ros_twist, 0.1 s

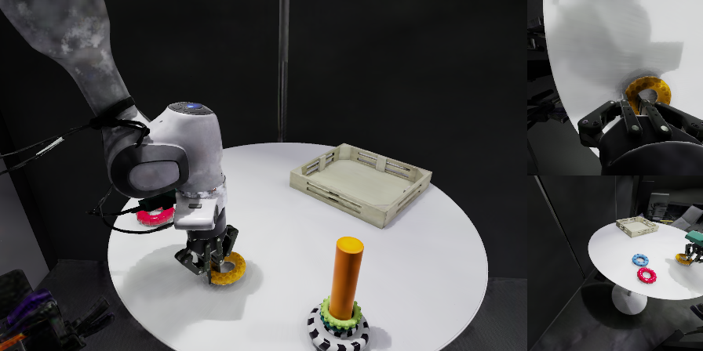R 466 -39 19, 0 -1 -100, 100 0 0, 19. Camera 187 -481 528, 61 63 -48, 72 -69 -1

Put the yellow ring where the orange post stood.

twist: {linear: {x: -0.001, y: -0.003, z: -0.024}, angular: {x: -0.03, y: 0.00, z: 0.00}}
gripper: {position: 0.005}
